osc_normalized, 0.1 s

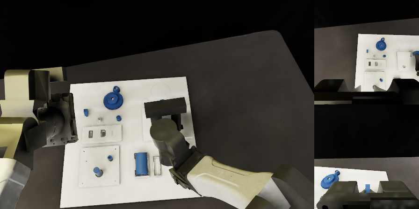R 462 -96 79, 96 -13 -24, -12 -99 5, 9. L 400 150 190, 52 -7 -85, -14 -99 0, 32. Camera 146 -1 754, 44 -11 -89, -25 -97 -1

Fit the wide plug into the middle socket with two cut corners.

[-0.020, 0.054, 0.007, 0.000, 0.000, 0.000, 1.00, 0.009, -0.013, -0.003, 0.000, 0.004, -0.004, 0.12]
